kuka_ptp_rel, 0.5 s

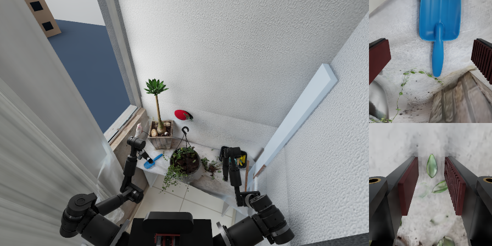R joints -72 87 113 -112 1 133 105, 413 -391 21, -5 -20 -98, -97 25 0, 29. L joints 29 110 -106 -86 10 124 -156, 527 252 110, 19 -13 -97, 71 70 5, 83. Camera -128 -46 1254, 68 0 -73, 1 -100 1

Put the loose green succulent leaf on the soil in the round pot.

R: PTP_REL {A1 -0.10, A2 0.04, A3 0.30, A4 -0.20, A5 0.18, A6 -0.07, A7 -0.01}
R: GRIP(10.2)
L: GRIP(85.6)
